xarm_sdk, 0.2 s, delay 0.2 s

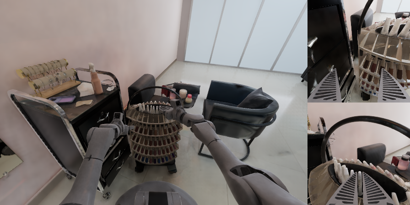R 625 -24 779, 81 51 -31, 53 -85 -2, 12. L 516 231 690, 77 2 -64, 1 -100 -1, 119. Base. Camera -115 23 1314, 83 1 -55, 1 -100 1
right.set_servo_cartesian([625.4, -24.1, 778.9, -177.1, -72.1, 29.2])
right.set_gripper_position(82)
left.set_servo_cartesian([516.3, 231.3, 690.0, -178.7, -50.5, -0.4])
left.set_gripper_position(844)
base.move(0.0, 0.0, 0.0)

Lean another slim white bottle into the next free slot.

right.set_servo_cartesian([627.7, -25.7, 786.1, -178.7, -72.2, 30.7])
right.set_gripper_position(37)
left.set_servo_cartesian([516.2, 231.3, 689.8, -178.7, -50.4, -0.4])
base.move(-0.1, 0.0, 0.0)
